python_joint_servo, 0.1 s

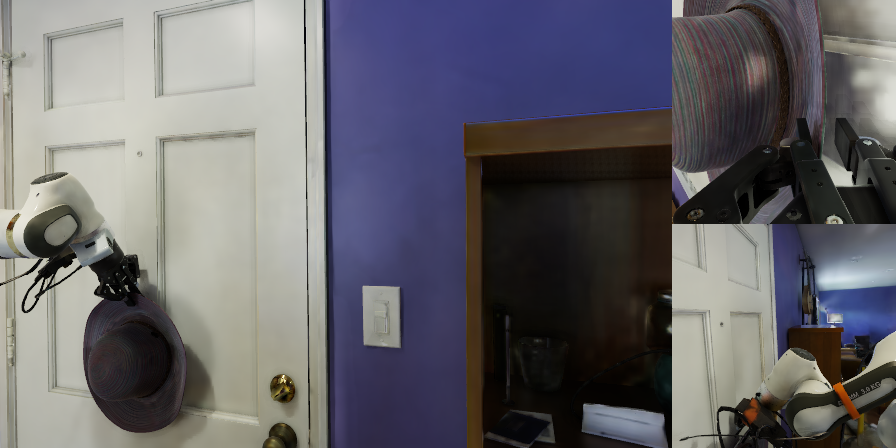R joints -19 -37 56 -147 34 157 87, 456 287 -277, 59 13 -80, 76 24 60, 24. Camera -153 -711 -100, 83 55 0, 55 -83 -1
arm.servo_j([-0.338, -0.637, 0.984, -2.565, 0.599, 2.732, 1.510])
arm.gripper.move(0.024)

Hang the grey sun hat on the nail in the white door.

arm.servo_j([-0.257, -0.721, 0.902, -2.588, 0.623, 2.665, 1.526])
